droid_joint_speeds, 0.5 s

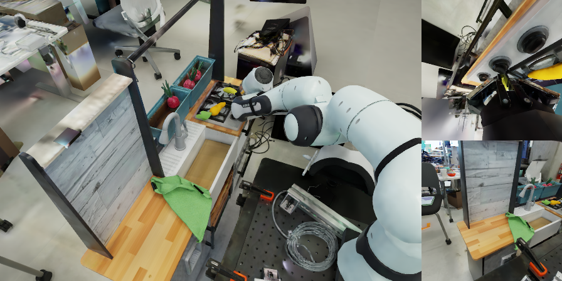R joints -51 99 6 -34 -10 170 4, 580 -641 45, 41 -44 -80, 74 68 0, 12. Camera 245 361 914, 29 -60 -74, -90 -43 0

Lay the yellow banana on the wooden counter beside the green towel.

[0.23, -0.79, -0.26, -0.96, 0.07, 0.37, 0.29, 1.00]
